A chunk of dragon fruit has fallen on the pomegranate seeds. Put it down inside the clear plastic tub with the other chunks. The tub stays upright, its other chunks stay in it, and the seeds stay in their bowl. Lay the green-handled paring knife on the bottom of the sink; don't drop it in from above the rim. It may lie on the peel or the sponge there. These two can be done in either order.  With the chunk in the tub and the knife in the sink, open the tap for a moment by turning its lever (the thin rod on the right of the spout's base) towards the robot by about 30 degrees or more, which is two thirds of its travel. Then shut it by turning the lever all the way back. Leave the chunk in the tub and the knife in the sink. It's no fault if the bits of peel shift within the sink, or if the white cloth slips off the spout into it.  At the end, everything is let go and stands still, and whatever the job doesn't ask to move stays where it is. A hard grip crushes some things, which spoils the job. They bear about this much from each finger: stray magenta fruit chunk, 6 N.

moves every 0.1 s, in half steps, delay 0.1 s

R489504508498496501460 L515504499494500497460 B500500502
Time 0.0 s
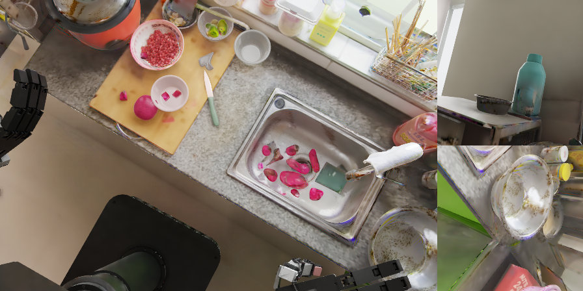C580 R566751212545535582588499452117e517748117 L353755323537562569470578446122e251720256 E500560

R478508519497494504460 L528508497490500494460
R454518536493488508466 L557514492480498488500
R434526551491482512464 L583520490471496484500e553556447
R418532567490478515500 L606524486464496479500e574568435
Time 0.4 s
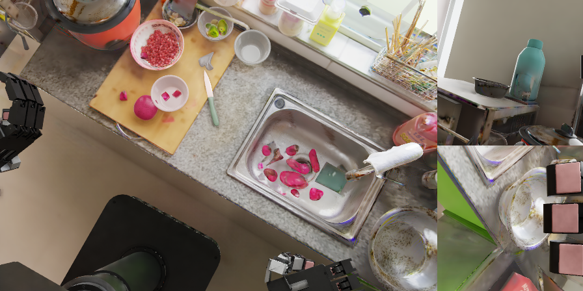C580 R559755218537540584591501459040e515749119 L363758321540567562475573437083e256726254 E500560

R407536575488476516500 L617528485459494474500
R401538578488474516500 L623530484457496471500
R401538578488474516500 L625530483455496472500
R401536578488474516500 L627528483456496474500
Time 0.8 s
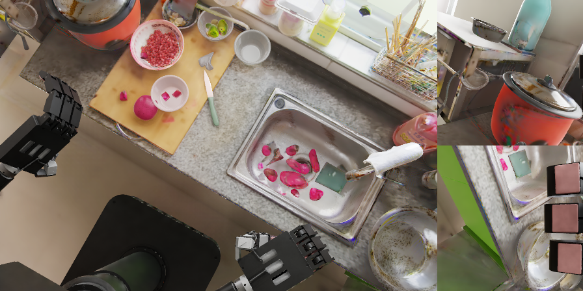C580 R538763234516551584597509476041e508750127 L389765318552575540489553416082e276740243 E500560

R401536578488474516500 L625528483456496474500
R402536580486474517500 L626528484456496474500
R404536579486474517500 L626528484455496472500
R416530568490478515500 L627528483456496474500
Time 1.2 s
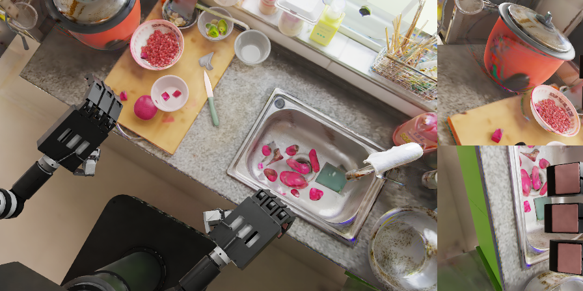C580 R517772251492561579598519495041e502750137 L417772314567573516500522403082e302748236 E500560

R428526560491480514500 L627528484456496474500
R451518540495486507500 L611524486463498477500
R470510525497492504500 L596520489469498480500
R486504512 L564514493479498486500
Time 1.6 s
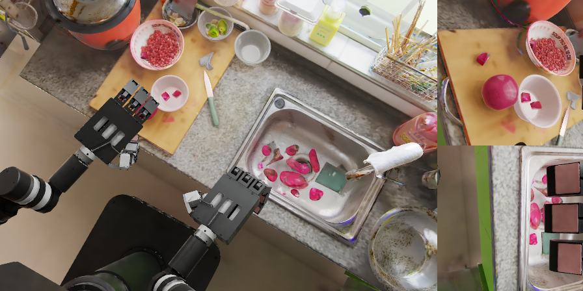C580 R503777262478564573596527506041e500749146 L442778311579561497503491400082e324750237 E500559

R497500504 L538508495487500493500
L517504498494500497500
hold
hold
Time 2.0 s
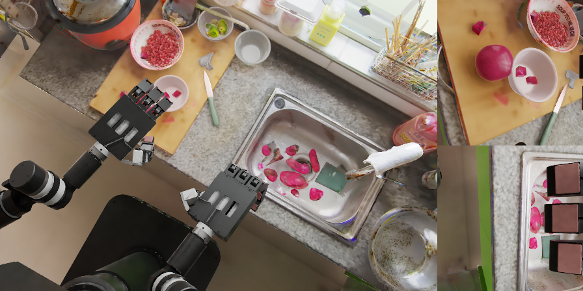C580 R502777263477564573596527507041e499749147 L450780310582556492503482402082e331749239 E500559

hold
B504503499
B508507499
B512510498
B514512498
B516514498
B516514498
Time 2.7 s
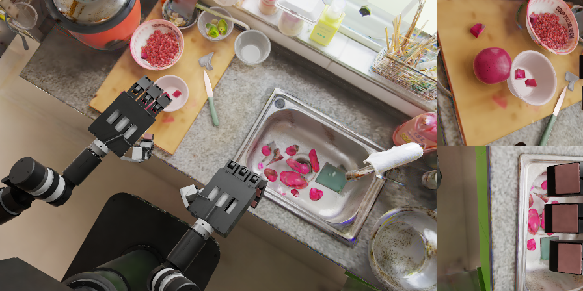C580 R502777266477564573596527507041e499749150 L449780313582556492503482402082e330749241 E500559

B517515498
B517515498
B517515498
B517515498
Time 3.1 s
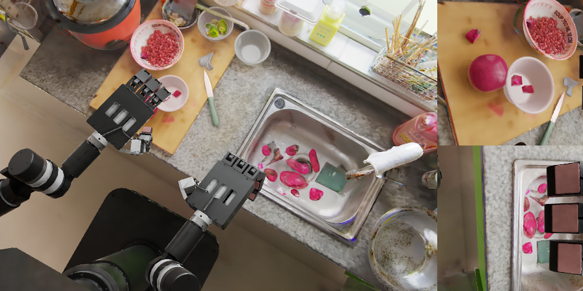C580 R501777270477564573596527507041e498749154 L448780317582556492503482402082e329749246 E500559

B517514498
B517514497
B517514497
B517514497
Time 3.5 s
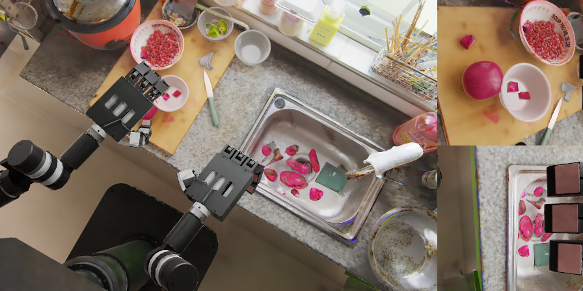C580 R500777275477564573596527506041e497749159 L447780322582556492503482402082e329749251 E500559

B517515497
B516515497
B516515497
B516515497
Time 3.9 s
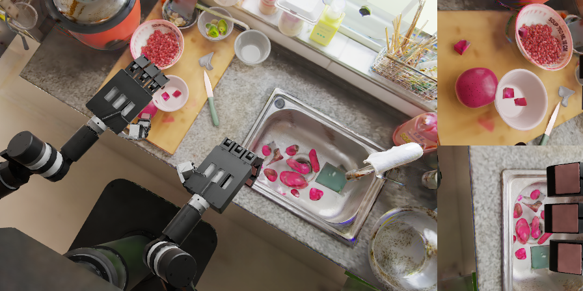C580 R499777280477564573596527506041e496749164 L447780327582556492502482402082e328749256 E500559

B517514497
B517514497
B517514497
B517515497
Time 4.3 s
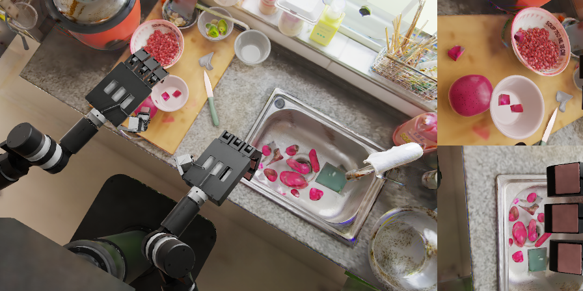C580 R499777284477564573596527506041e494749168 L447780332582556491502482402082e327749261 E500559

B517515497
B517515498
B517515498
B517515497
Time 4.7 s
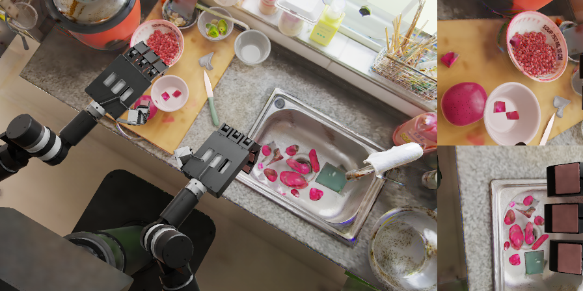C580 R498777289478564573596527505041e493749173 L446780336582556491502482402082e326749267 E500559

B517514497
B517514497
B516514497
B516515497
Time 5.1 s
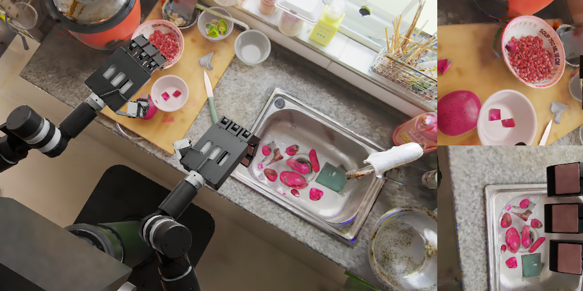C580 R497777293478564573596527505041e492749177 L446780341582556491501482402082e326749272 E500559

B516515497
B517515497
B517515497
B517514497
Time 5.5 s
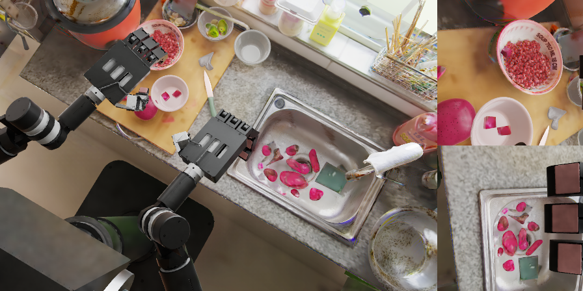C580 R497777298478564573596527505041e491749182 L445780346582556491501482402082e325749277 E500559

B517514497
B517514497
B517515497
B517515497
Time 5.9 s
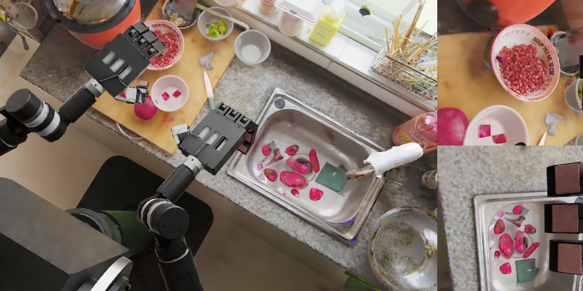C580 R496777302479564574596527504041e490749186 L445780351582556490500482402082e324749282 E500559

B517515497
B517515497
B516515497
B516515498
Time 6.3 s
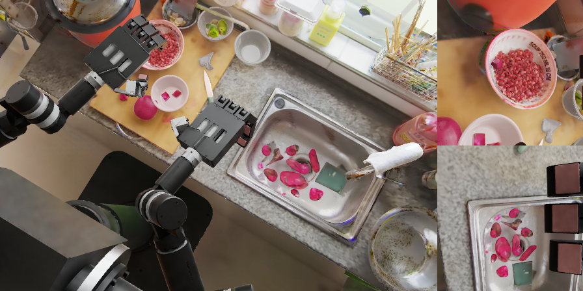C580 R496777307479564574596527504041e489749191 L445780356582556490500482402082e324749288 E500559

B516514497
B517514497
B517514497
B517514497
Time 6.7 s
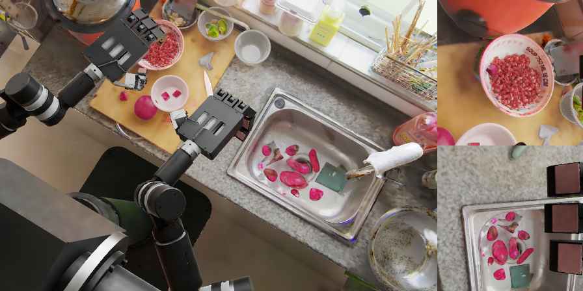C580 R495777311479564574596527504041e488749196 L444780360582556490500482402082e323749293 E500559

B517515497
B513512498
B509508498
B506505499
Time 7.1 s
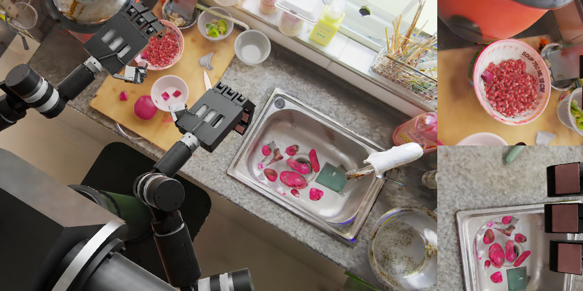C580 R495777316479564574596527503041e487749200 L444780365582556489499482402082e323749298 E500559

hold
hold
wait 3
R500514500e498514501 L500514500e503514501
R500528500e498528501 L500528500e503528501
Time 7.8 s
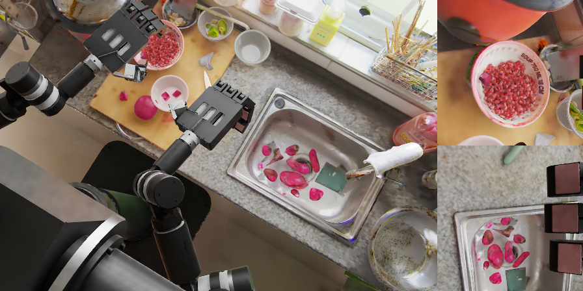C580 R495778317479564574596527503041e487749201 L444780366582556489499482402082e323750299 E500559

R500534500e500534500 L500536500e503534501
R500534500e500534500 L500534500e503534501
R500534500e500534500 L500534500e503534501
R500536500e500536500 L502536499e503536501
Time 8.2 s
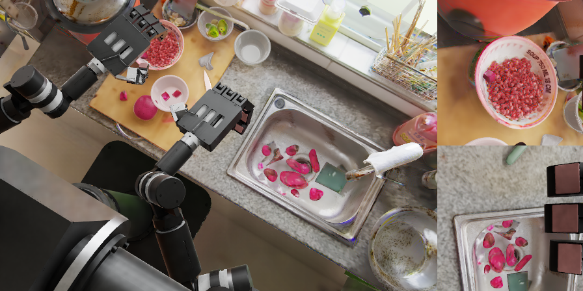C580 R494784317479564574596527503041e487755201 L444787366582556489499482402082e323756299 E500560

R500536500e500536500 L500536500e503536501
R500534500e500534500 L500534500e500534500
R500534500e500534500 L500534500e501534502
R500536500e500536500 L500534500e500534500
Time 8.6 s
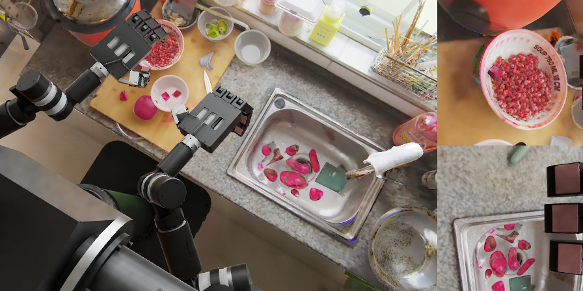C580 R494791317479564574596527503041e487762201 L444794366582556489499482402082e323763299 E500560

R500536500e500536500 L500534500e502536499
R500522500e500524500 L500522500e503522501
R500510500e500510500 L500512500e501510502
R500504500e500506500 L500506500e501506502
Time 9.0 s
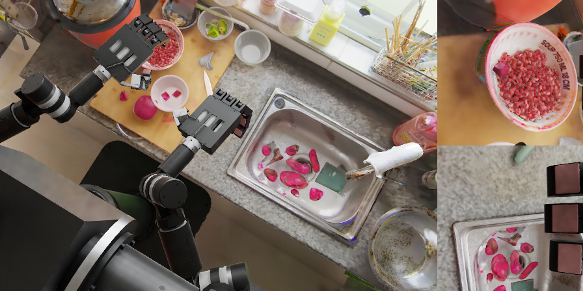C580 R494797317479564574596527503041e487768201 L444799366582556489499482402082e323769299 E500560

R500506500e500508500 L500506500e502508499
R500506500e500510500 L501504502e502510499
R500504500e498512501 L500504500e503512501
R500506500e500508500 L502508499e500508500
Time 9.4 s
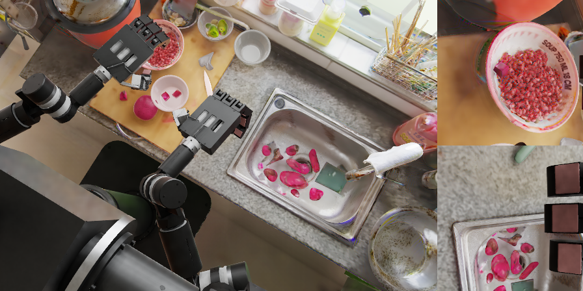C580 R494798317479564574596527503041e487768201 L444800366582557489499482402082e323769299 E500560

R500506500e500506500 L500506500e502506499
R500506500e500508500 L500504500e500508500
R500506500e498510501 L500504500e500510500
R500506500e498512501 L500506500e500512500
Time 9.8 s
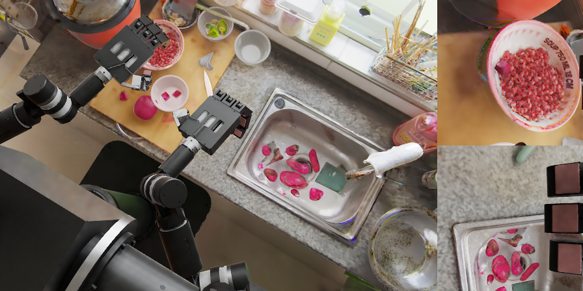C580 R495799317479564574596527503041e487769201 L444801366582556489499482402082e323770299 E500560

R500506500e500508500 L500508500e500510500
R500504500e500506500 L500504500e500506500
Re500506500 Le502506499
Re498506501 Le502506499
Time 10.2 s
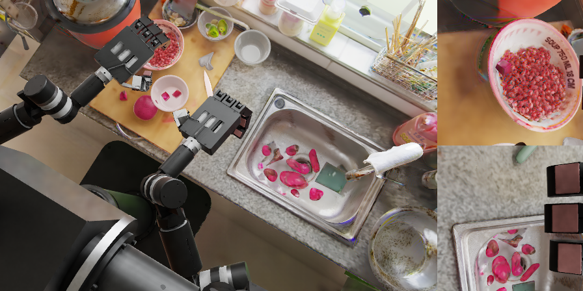C580 R494799317479564574596527503041e487770201 L444802366582556489499482402082e322771299 E500560

Re498506501 Le500506500
Re498506501 Le500506500
Re498506501 Le500506500
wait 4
L488506503502502508500
L474512504503504517500
L452520505507510531500
L434526506509514543500
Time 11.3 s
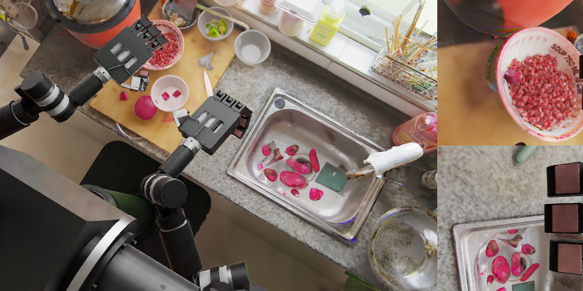C580 R494799317479564574596527503041e487770201 L439804366575566489498485401082e320771305 E500560

L431526508510514545500e462494617
L429526509510516545500e472478658
L448518510509512534500
L472506512507508519500
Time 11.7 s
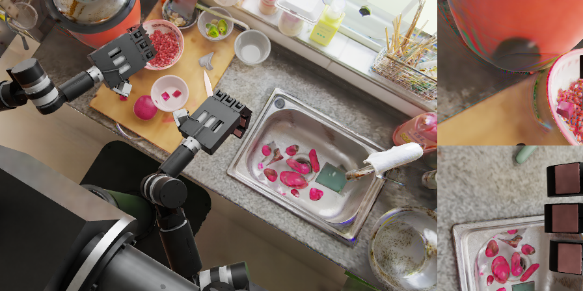C580 R494800317479564574596527503041e487770201 L424810367547587487492490401083e312769328 E500560

L488504503503504510500e503486545
L498500504e505494520
hold
hold
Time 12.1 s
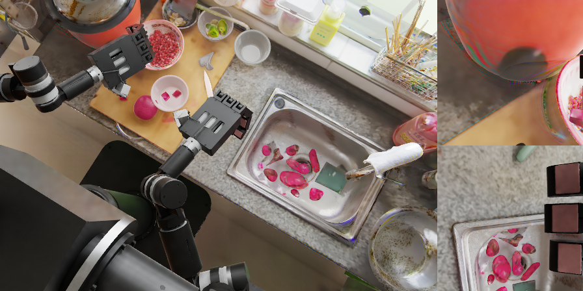C580 R495800317480564574596527503041e487770201 L422811368541591488490492401083e313767338 E500560

hold
L500516500
L500530500
L497534499e501494518
L498532501e503494521
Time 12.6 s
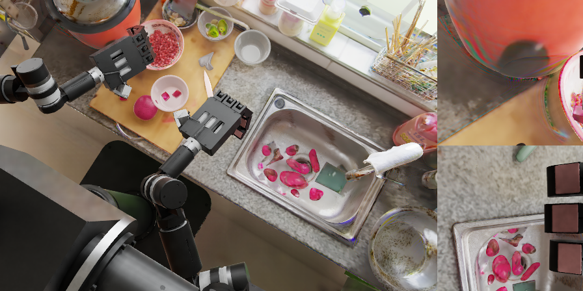C580 R495800317480564574596527503041e487770201 L422815368541590488490491401083e313767337 E500560

L503522505
L505518504
L512510509
L520506514
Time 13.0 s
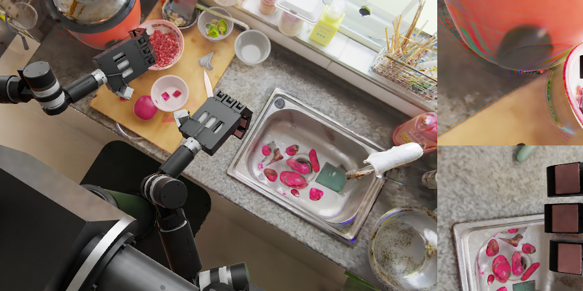C580 R495800317480564574596527503041e487770201 L423820369541591488490492401083e314766340 E500560

L523502514
L523498514
L523496514
L521496515
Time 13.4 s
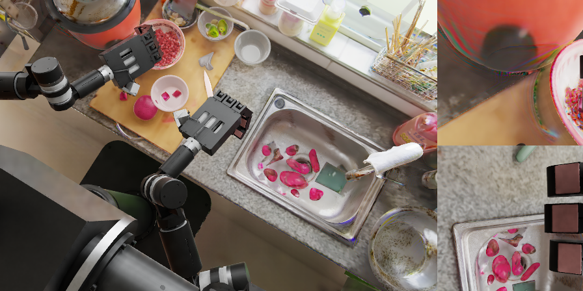C580 R495800317480564574596527503041e487770201 L427820372541591488490492401083e319765341 E500560

L521496515
L523494514
L523496514
L524498516
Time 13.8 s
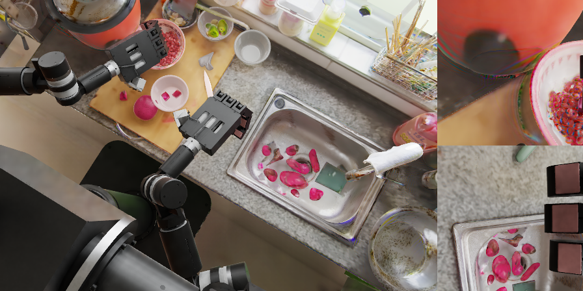C580 R495800317480564574596527503041e487770201 L432819376541591488490492401083e323764343 E500560

L521498516
L520498514
L510486506
L500474500
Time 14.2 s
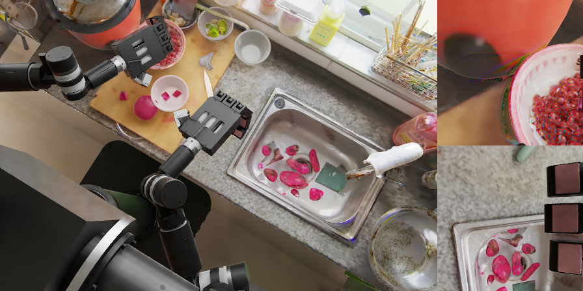C580 R495800317480564574596527503041e487770201 L436818379541591488490492401083e327763345 E500560

L504468502500498496460
L508464505501498490460
L526490517505498476496e489510486
L542518531506494464492e494524448
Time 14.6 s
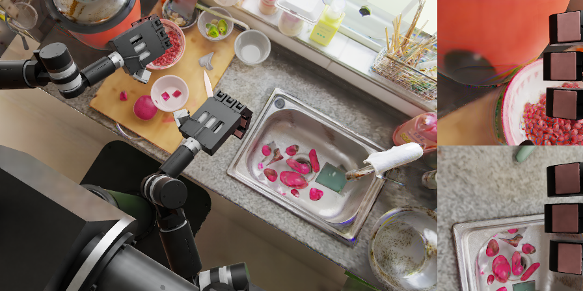C580 R495800317480564574596527503041e487770201 L439811380548587490490493401038e327763344 E500560

L543528533508494463500
L545530529508494463500
L531522521508496474500e531514439
L520514514508498486500e527506459
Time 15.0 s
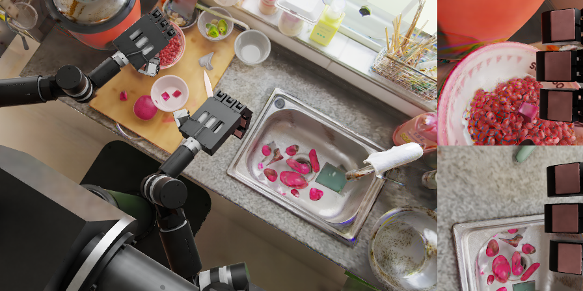C580 R495800317480564574596527503041e487770201 L449816387572570496494501400035e329767333 E500559

L508508505503498493500
hold
hold
hold
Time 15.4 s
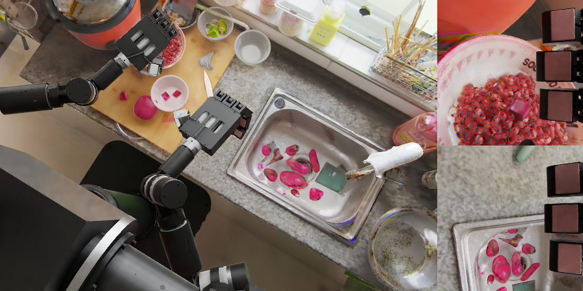C580 R495800317480564574596527503041e487770201 L450817388575567499495503400035e332767328 E500559

L500510512500494500500
L499518526500486500500
L499526533500482500500
L499532538500480500500e563486472
L500530523501490502500e547490470
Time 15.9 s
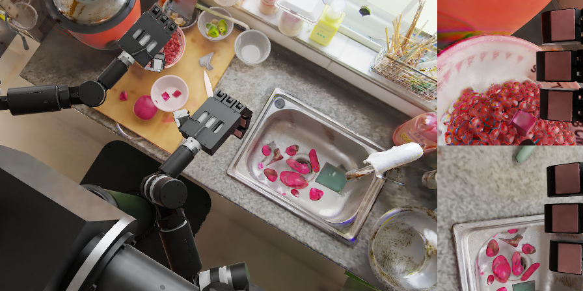C580 R495800317480564574596527503041e487770201 L449822394575566507507503400035e339766327 E500559

L504522502
L499520503
L500514504
L501506502
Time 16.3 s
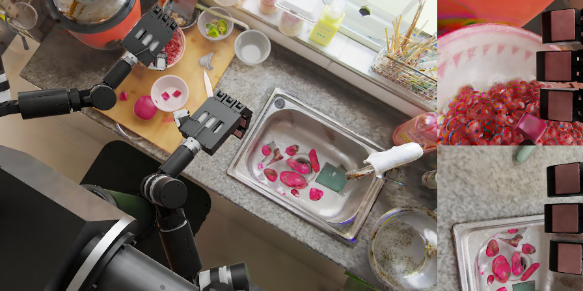C580 R495800317480564574596527503041e487770201 L450827396574567509509503400035e345764324 E500559

Le506500487
L500500500500500500495e505500488
L498502501500498500495
L500502500500500500495
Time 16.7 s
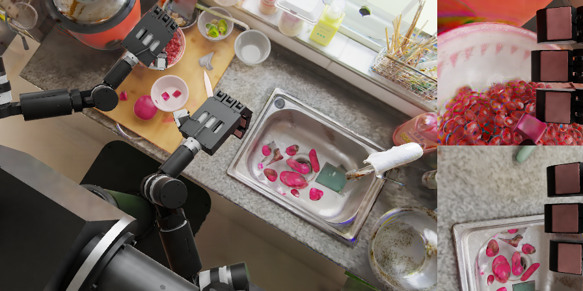C580 R495800317480564574596527503041e487770201 L450827397574567509509504400029e347764323 E500559

L502500499500500500495
hold
hold
hold
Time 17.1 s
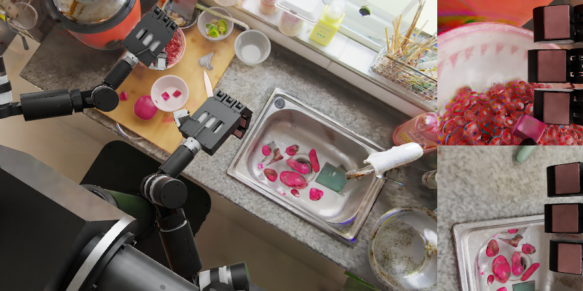C580 R495800317480564574596527503041e487770201 L450827397574567509509504401024e347764322 E500559

hold
L500492500
L500482500
L498468501
L498456501
L498466501
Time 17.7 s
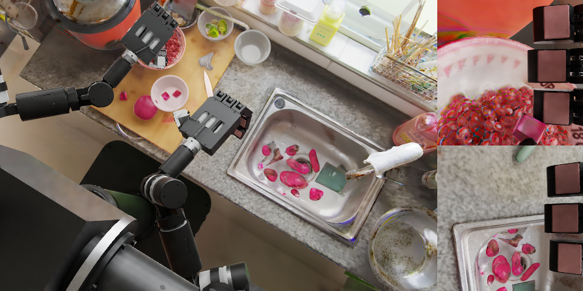C580 R495800317480564574596527503041e487770201 L450822397574567510509504401024e344765322 E500559

L499478498
L499490498
hold
hold
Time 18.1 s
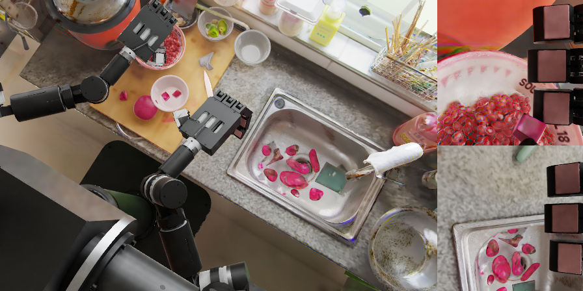C580 R495800317480564574596527503041e487770201 L450817397574567510509504401024e341766321 E500559

hold
L500496488
L502490476
L503480450
L505472427
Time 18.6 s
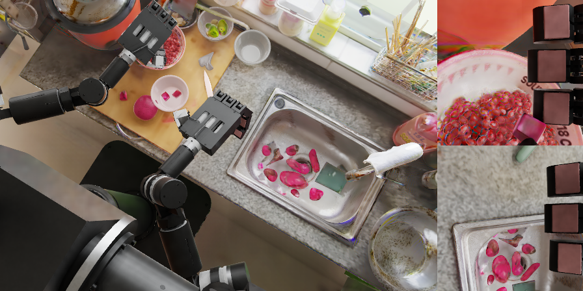C580 R495800317480564574596527503041e487770201 L450815393574567510510504401024e341767317 E500559

L507486410492502502500
L506500401490502506500
L506506396490500506500
L508508393490500506500
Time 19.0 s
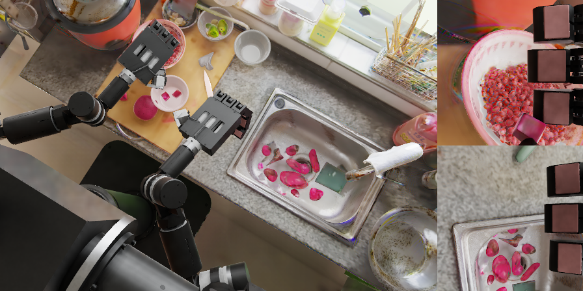C580 R495800317480564574596527503041e487770201 L451813373571570506509500400024e339768304 E500559

L507508398490500506500
L507508410491500508500e505494462
L506506436493500504500e502498485
L507500461
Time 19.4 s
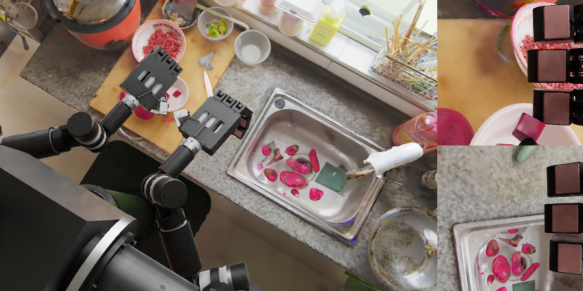C580 R495800317480564574596527503041e487770201 L452814353567574502509494401024e341767292 E500560

L501500483
L500502496
hold
hold
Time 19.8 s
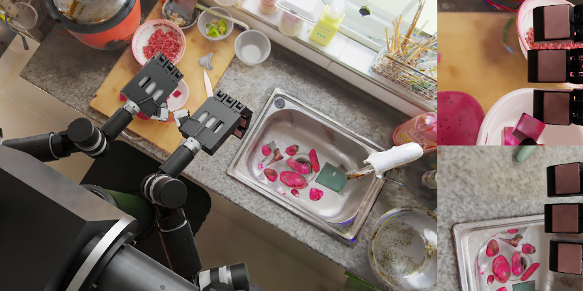C580 R495800317480564574596527503041e487770201 L453814350568574501509493401024e341766291 E500560

L503506505499500503500
L505510513
L505522509
L501536502
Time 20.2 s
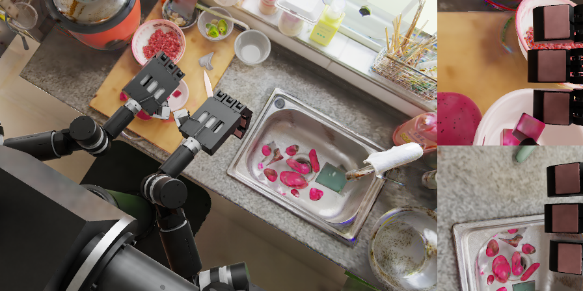C580 R495800317480564574596527503041e487770201 L453817351567574500509492401024e342766292 E500559

L500528500e504504526
L501516502e503504524
L501506502
hold
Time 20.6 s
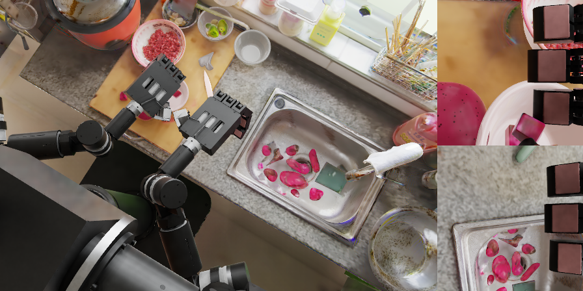C580 R495800317480564574596527503041e487770201 L453821351567574501509493401024e343766296 E500559

hold
hold
L500502500500500500512
L500502500500500500512
hold
